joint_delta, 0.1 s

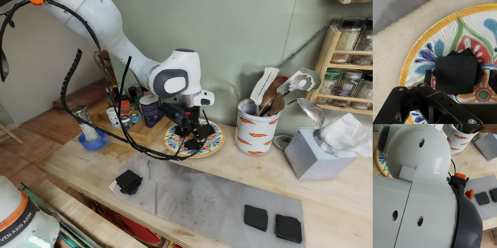R joints -15 22 -10 -121 3 142 -5, 511 -249 40, -6 -3 -100, 40 92 -5, 76. Camera 34 -536 524, 68 44 -58, 49 -87 -7

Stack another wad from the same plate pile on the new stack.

R494516503510509505483499
